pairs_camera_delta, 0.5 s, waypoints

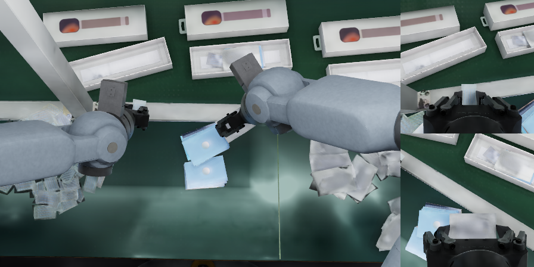R 81 -27 1217, -15 12 98, 85 -49 19, 82. L -136 -56 1235, 12 -22 97, 98 16 -9, 25. Camera 1265, 0 -22 -97

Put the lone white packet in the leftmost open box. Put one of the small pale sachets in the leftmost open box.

R: position x=-18 y=-75 z=+15 rotation rx=-1.7 ry=+2.9 rz=+11.5 grip=-7 | L: position x=+6 y=-119 z=+43 rotation rx=+5.5 ry=-5.0 rz=-24.2 grip=-11
